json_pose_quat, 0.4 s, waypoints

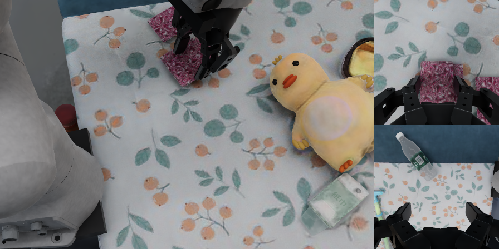R 328 -260 316, 1 0 -100, -100 2 -1, 85. L 255 414 29, -35 -14 -93, -38 93 0, 52. Camera 153 -8 769, 8 38 -92, 97 -23 -1
{"right": {"position": [0.328, -0.260, 0.316], "rotation": [0.005, -0.701, 0.713, -0.003], "gripper": 0.085}, "left": {"position": [0.255, 0.414, 0.029], "rotation": [0.190, 0.188, -0.963, 0.037], "gripper": 0.052}}

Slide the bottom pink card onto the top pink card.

{"left": {"position": [0.251, 0.466, 0.030], "rotation": [0.194, 0.181, -0.963, 0.035], "gripper": 0.040}}
